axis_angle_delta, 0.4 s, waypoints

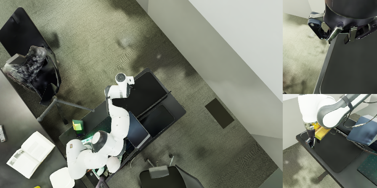R 579 253 90, 0 -1 -100, 30 -95 1, 56. Camera 532 -32 1442, 9 10 -99, 79 -62 1

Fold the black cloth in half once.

position: 2.5 0.4 -7.0; rotation: 0.04 0.01 -1.00 18.2; gripper: 5.6
